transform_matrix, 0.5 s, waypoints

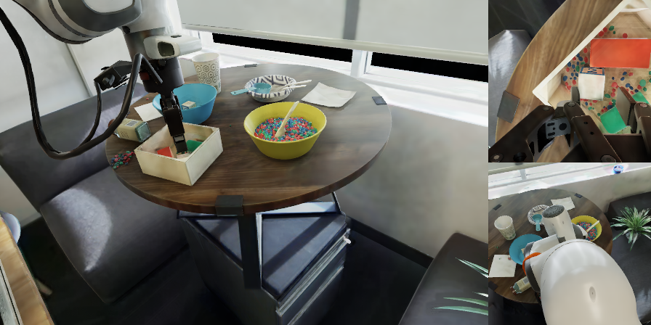R 472 -104 65, -9 -18 -98, 45 87 -20, 41. Camera 235 -583 379, 52 62 -60, 71 -70 -10
matrix: -0.888 0.451 -0.090 0.472 0.460 0.870 -0.177 -0.104 -0.001 -0.198 -0.980 0.065; gripper: 0.041

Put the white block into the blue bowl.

matrix: -0.885 0.456 -0.097 0.466 0.466 0.866 -0.182 -0.110 0.001 -0.207 -0.978 0.028; gripper: 0.047
